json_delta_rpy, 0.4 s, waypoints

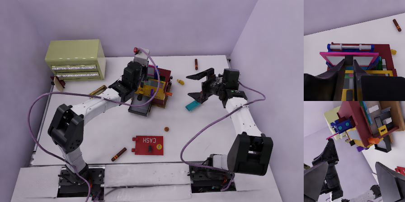R 357 -216 228, 66 58 -49, -48 -18 -86, 87. L 460 0 244, 93 -30 -23, -31 -95 0, 14. Camera -156 -6 958, 51 -3 -86, -4 -100 1

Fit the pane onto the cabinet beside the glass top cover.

{"right": {"position": {"x": -0.3, "y": 0.3, "z": 0.6}, "rotation": {"roll": 0.1, "pitch": -0.1, "yaw": 0.1}}, "left": {"position": {"x": -0.1, "y": -2.0, "z": -34.0}, "rotation": {"roll": 0.7, "pitch": 0.6, "yaw": 0.1}, "grip": 0.00}}
